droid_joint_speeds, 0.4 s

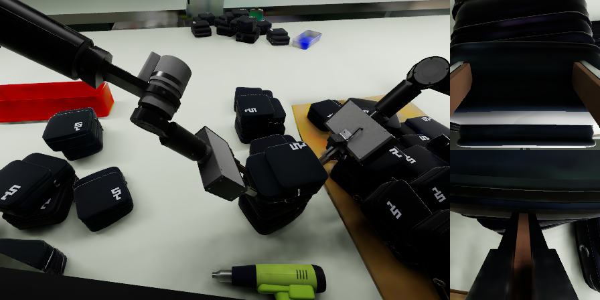R joints -3 58 7 -85 117 77 -62, 522 -202 164, -22 53 -82, 92 38 0, 0. L joints -37 88 27 -108 87 -26 -44, 443 -15 170, 24 -57 -79, 92 38 0, 62. Torso joints 474. Base. Head 6 47. Camera 132 8 612, 68 8 -73, 11 -99 0

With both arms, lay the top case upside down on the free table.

[0.00, 0.00, 0.00, 0.00, 0.00, 0.00, 0.00, 1.00, 0.02, 0.00, -0.02, 0.01, 0.02, -0.03, 0.00, 0.18, 0.000, 0.000, 0.000, 0.020, 0.00, 0.00]
